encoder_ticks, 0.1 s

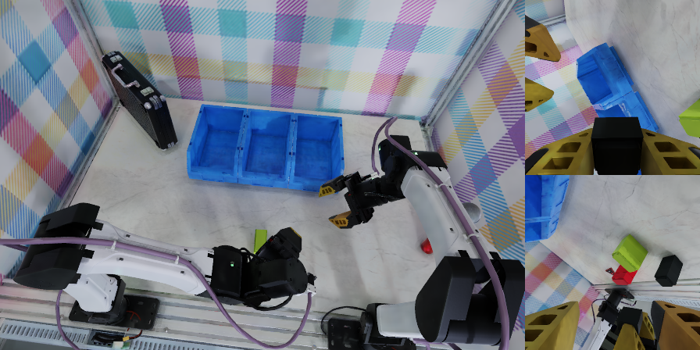R joints 3 81 66 -70 -44 51, 244 -176 189, 4 69 -72, -71 -49 -51, 55. L joints -85 95 62 -15 -49 67, 161 -87 167, 78 -37 -50, -30 48 -82, 31. Camera -128 -44 833, 57 4 -82, 10 -99 2
2085,2967,2802,1256,1550,2628,55,1081,3131,2751,1875,1492,2815,31

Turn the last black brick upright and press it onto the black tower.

2079,2973,2811,1236,1546,2617,56,1073,3190,2880,1594,1552,2603,24
